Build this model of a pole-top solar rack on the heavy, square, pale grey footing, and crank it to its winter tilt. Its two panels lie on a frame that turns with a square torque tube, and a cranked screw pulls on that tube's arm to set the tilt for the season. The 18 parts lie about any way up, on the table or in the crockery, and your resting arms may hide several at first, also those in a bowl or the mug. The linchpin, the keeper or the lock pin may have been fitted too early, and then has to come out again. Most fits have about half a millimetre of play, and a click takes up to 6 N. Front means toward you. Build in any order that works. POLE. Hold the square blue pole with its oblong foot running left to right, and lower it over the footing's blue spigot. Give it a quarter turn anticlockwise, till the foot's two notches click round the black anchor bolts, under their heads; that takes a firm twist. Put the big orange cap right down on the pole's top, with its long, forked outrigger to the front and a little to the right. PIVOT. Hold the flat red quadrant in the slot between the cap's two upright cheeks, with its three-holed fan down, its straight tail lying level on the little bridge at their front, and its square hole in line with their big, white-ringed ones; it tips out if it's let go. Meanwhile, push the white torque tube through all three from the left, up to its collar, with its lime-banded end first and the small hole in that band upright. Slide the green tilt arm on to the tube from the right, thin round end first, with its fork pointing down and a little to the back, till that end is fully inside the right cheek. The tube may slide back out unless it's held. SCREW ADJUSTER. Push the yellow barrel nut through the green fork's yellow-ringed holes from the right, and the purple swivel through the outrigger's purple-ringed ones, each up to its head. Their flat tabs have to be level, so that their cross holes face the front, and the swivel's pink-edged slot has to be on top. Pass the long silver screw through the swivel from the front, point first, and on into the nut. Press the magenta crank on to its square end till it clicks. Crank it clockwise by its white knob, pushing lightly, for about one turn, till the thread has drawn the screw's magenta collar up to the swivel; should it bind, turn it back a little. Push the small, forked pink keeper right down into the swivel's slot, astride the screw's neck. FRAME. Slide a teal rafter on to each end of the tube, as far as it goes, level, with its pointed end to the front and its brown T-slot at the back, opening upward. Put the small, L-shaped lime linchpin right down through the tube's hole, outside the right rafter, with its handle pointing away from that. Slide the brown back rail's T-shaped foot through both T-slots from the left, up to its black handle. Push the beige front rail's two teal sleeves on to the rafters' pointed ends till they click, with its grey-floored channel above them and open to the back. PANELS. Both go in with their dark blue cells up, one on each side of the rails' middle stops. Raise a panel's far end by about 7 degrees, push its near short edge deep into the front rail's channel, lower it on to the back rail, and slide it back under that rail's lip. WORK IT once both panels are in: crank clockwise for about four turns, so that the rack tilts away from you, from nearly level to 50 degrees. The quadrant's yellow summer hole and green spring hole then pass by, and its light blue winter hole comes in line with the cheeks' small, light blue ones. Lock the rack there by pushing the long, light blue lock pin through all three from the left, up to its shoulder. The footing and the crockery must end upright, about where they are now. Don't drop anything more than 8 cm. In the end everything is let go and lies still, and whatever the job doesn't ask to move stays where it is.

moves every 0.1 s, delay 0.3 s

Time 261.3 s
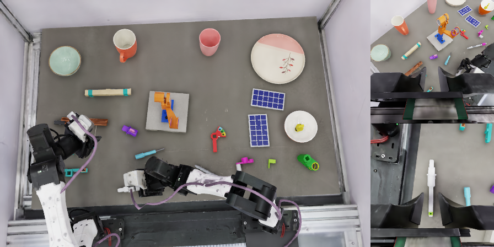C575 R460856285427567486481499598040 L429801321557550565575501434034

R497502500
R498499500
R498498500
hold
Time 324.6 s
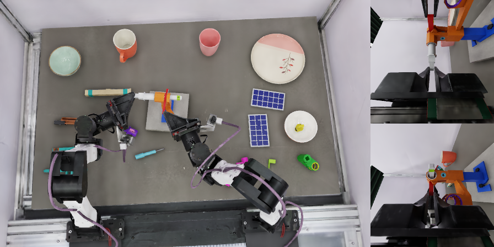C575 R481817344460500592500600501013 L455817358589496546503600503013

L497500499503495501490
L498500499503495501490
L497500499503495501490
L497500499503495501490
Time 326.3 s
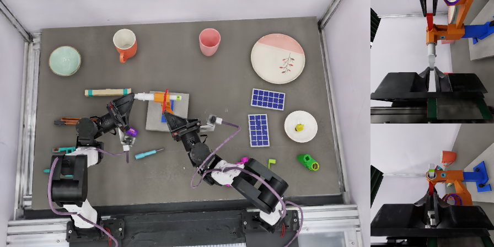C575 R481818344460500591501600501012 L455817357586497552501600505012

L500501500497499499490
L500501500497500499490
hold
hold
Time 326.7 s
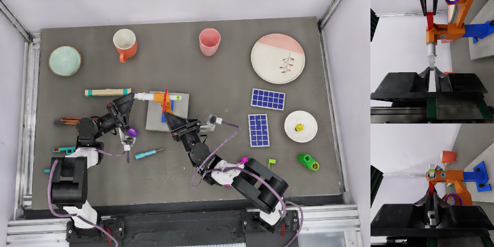C575 R481818344460500591501600501012 L455817357585498553500600505013

L501501501
L503501501497499499490
L506501501
L508501501
L510501499
L512501498
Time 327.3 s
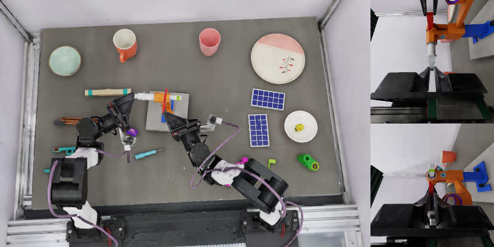C575 R481818344460500592500600500012 L455817357585498553500600504013

L513501497499502499490
R499500499 L511501496499503499490
R499500499 L506501496499503499490
L504500496499503500490
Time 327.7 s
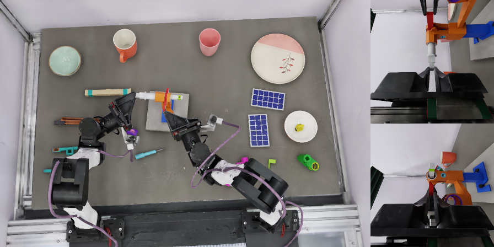C575 R482818344460500592500600500012 L457817358583498555500600503013

L504501496499503500490
L504501496499503499490
L504501496499503499490
L504501496500503499490
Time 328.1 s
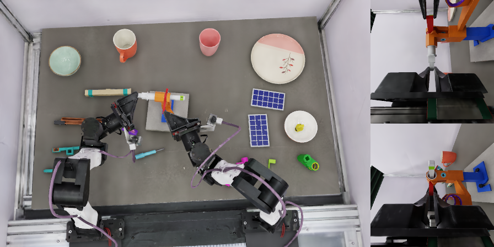C575 R482818344460500592500600500012 L458817358583498555500600503013

L504500496500503500490
L504500497500503500490
L503500497
L502500498
L502500498
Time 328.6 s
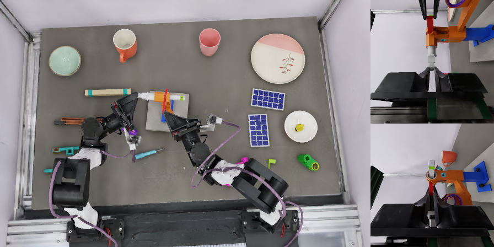C575 R481817344460500591500600500012 L458817358583498555500600503013

L502500498
L502500498
L502500499
L502500499
L502500499
hold
L505500498
L509499497
L512499497
L514499497
L512499497500502500490
L511499497
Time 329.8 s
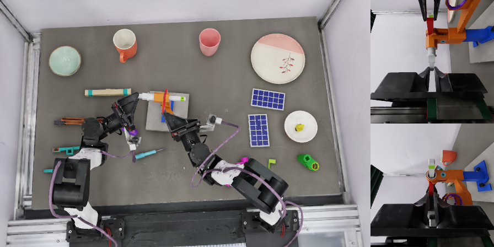C575 R481818344459500591500600501012 L460817357584498554500600503013

L512499496
L514499496
L513499496
L511499496500503500490
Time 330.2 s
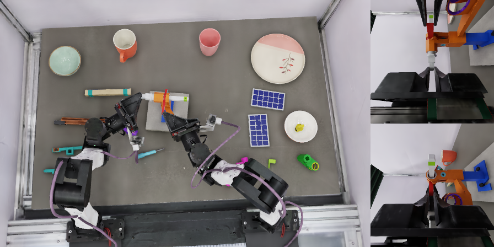C575 R481818344459500591500600501012 L461817357584498554500600503013

L510499495500503500490
L510499495500503500490
L510499495500503500490
L510499495500503500490
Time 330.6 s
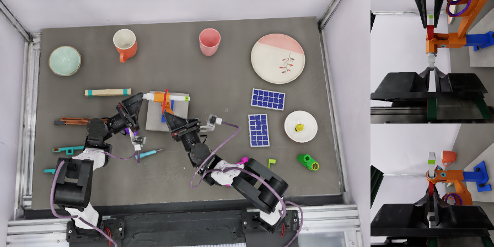C575 R481818344460500592500600501012 L462817357584498555501600502013

L510499495500503500490
L509499495500503500490
L508499495500504500490
L508499495501504500490
L508499495501504500490
L508499495501504500490
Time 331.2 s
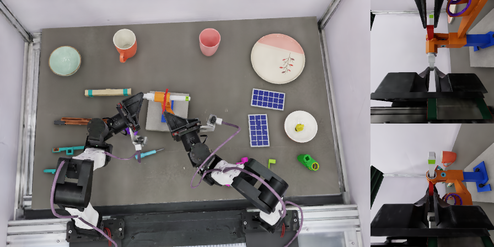C575 R481817344460500592500600501012 L463817358583498555501600502013

L508499495501504500490
L508499495501504500490
L508499495500504500490
L508499495500504500490
L508499495501504500490
L508499495500504501490
L509499496499505501490
L507498497499504501490
L506497498498504501490
L507496496499504501490
L509495495500504502490
L508495494502504501490
L508495493503504501490
L508496492504504501490
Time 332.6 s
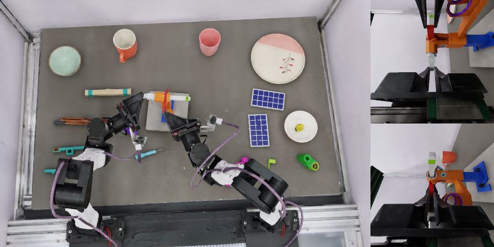C575 R482818344460500592500600501012 L463817358583499556500600501013

L508496491504504501490
L508498491504504500490
L508500490503503500490
L508501490502504499490
L508503491500504499490
L507504492499505499490
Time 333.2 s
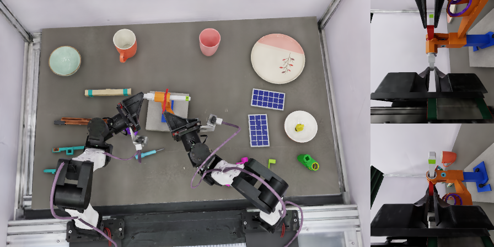C575 R482817344460500592500600501012 L463817358583499556500600501013

L506505494498505499490
L507505496498505499490
L507506498498506499490
L507505499499506499490
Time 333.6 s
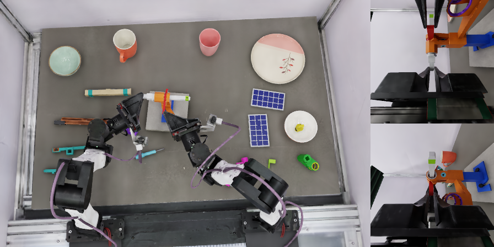C575 R482818344460500592500600501012 L463817357582499557501600501013

L507505500500507500490
L507503501502507500490
L507502501502507500490
L506501501503507501490
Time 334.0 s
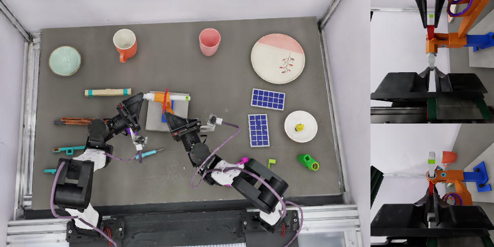C575 R482817344460500592500600501012 L463817357582498557502600501013

R499501499 L506499501503506501490
R498501499 L506498500503506502490
R498501499 L505496500503506502490
R498501499 L505496499502505503490
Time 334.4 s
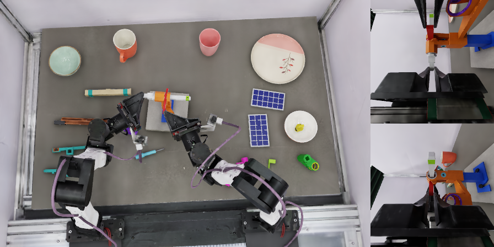C575 R482817344460499592500600501013 L463817358583497556502600503013

R498501499 L505495499501505503490
R498501499 L506495498500505503490
R498501499 L507494496499506502490
R499501499 L507494495499505502490
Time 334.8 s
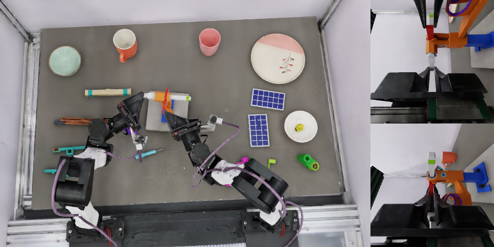C575 R482817344460499592500600501013 L463817358583497556501600503013

R498501499 L507494495499505502490
L506494494499505502490
L506495493498504502490
L507496492499504501490
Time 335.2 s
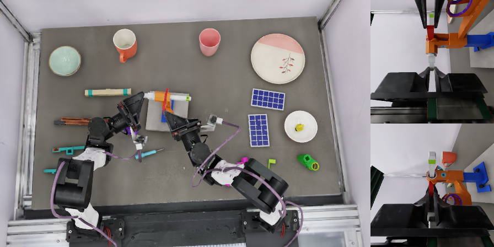C575 R482817344460499592500600501013 L463817358583499556500600501013

L507497491500504500490
L507498491501504500490
L506499491502504500490
L506499491502504499490
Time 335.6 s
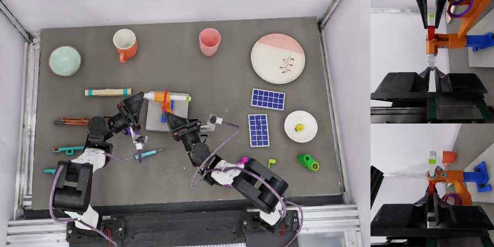C575 R482817344460499592500600501013 L463817358583501556499600499013

L507500491503505499490
L507501492503505499490
L507501493504505499490
L506501495503505499490
L505500497502505499490
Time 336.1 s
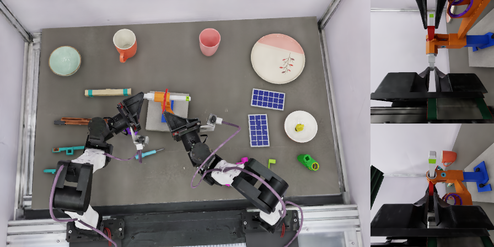C575 R481817344460500591500600501013 L463817357582501557500600500013

L504500496501505500490
L504500497501505500490
L503500497501505500490
L503500497501505500490
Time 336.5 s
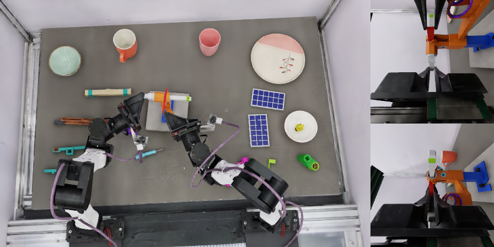C575 R481817344460500591500600501013 L463817357583499556500600501013

L503500497501505500490
L503500497501505500490
L503500497501505500490
L503500497501505500490
L503500497501504500490
L503500496500504500490
L503500496
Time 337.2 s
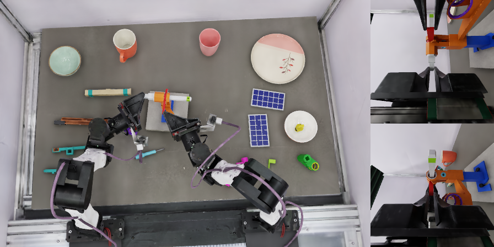C575 R481817344459500591500600500013 L464817358583499555500600502013

L503500497
L503499497
L503499497
L503500497
